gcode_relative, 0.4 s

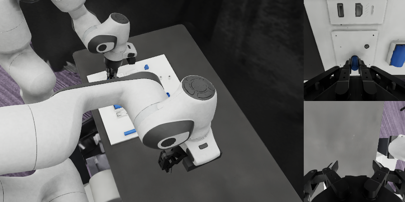R 326 -255 307, -3 -2 -100, -100 -2 3, 85. L 290 327 50, -22 0 -98, -6 -100 1, 15. Camera 86 -585 1140, 24 54 -80, 91 -41 0

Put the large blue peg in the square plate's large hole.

T2 G91 G1 X1.6 Y0.7 Z1.9 A-0.4 B0.8 C-0.8 S3.8
